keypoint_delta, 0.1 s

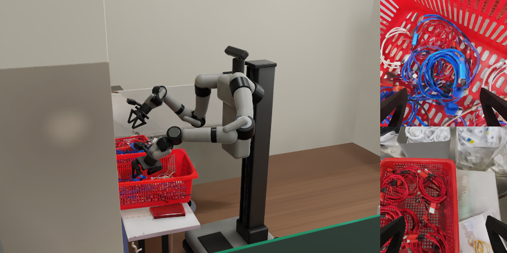R -314 730 2039, -66 70 -27, -38 -1 93, 89. L -212 798 1576, -46 84 29, 71 15 69, 82. Base. Camera 886, 0 34 94, 100 0 0

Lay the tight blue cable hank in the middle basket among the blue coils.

R500500500500500500500500500 L501507499505500504498501498 B500500500
